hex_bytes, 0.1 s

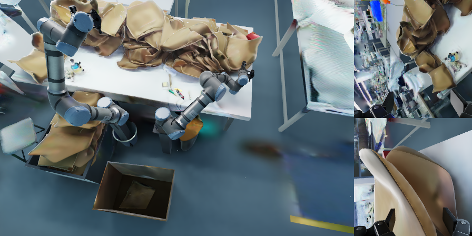R 624 1346 1224, 24 42 88, -11 91 -40, 75. L -537 667 907, -51 52 68, 14 84 -53, 88. Camera 2162, 1 89 45, 100 -1 0

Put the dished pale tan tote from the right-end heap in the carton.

7FC8027FF80080080025C800800800800800800000
